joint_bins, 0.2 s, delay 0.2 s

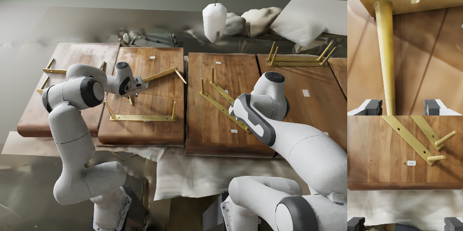R joints 1 -37 -1 -158 1 120 45, 336 -318 305, 0 2 -100, 0 -100 -2, 78. L joints 22 40 -22 -109 23 146 9, 630 319 54, 3 -3 -100, 37 -93 4, 41. Camera -182 4 1112, 54 3 -84, 5 -100 0

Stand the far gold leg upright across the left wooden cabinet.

128 128 128 128 128 128 128 254 126 130 130 128 128 128 124 141
